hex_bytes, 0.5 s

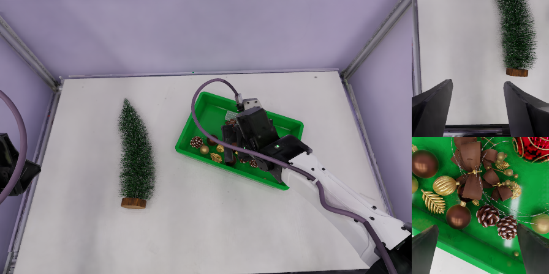R 112 653 263, -12 82 56, 99 3 16, 87. L -347 413 128, -1 71 70, 100 -2 3, 59. Camera 758, 0 91 41, 100 0 0

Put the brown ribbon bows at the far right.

82C87389880C8008000008377F27E5804801810558
